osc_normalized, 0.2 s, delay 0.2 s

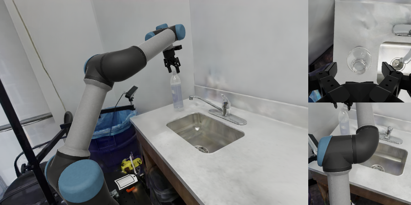R 674 416 284, 17 0 -99, 0 -100 0, 85. Camera 71 -441 452, 41 85 -33, 86 -48 -16

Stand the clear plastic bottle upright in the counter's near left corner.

[0.000, 0.000, 0.000, 0.000, 0.000, 0.000, -0.06]
